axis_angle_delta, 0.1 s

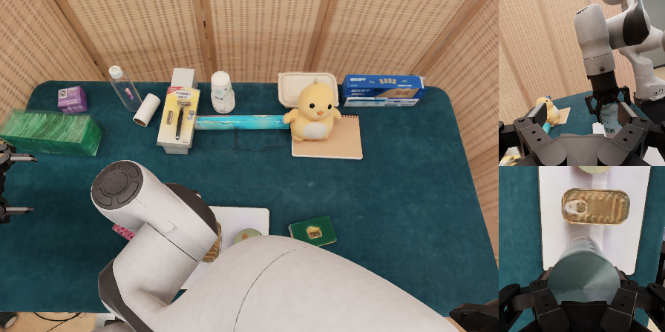R 271 173 156, 0 1 -100, -100 -6 0, 63. L 311 410 312, 7 -100 0, -96 -7 -26, 85. Camera 157 -3 856, 37 1 -93, 6 -100 1

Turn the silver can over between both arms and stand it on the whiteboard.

right position: -0.2 1.4 -2.9; rotation: -0.71 0.52 0.47 1.1; gripper: 2.3
left position: -0.1 -0.1 0.1; rotation: 0.49 0.35 0.80 0.4; gripper: 8.5
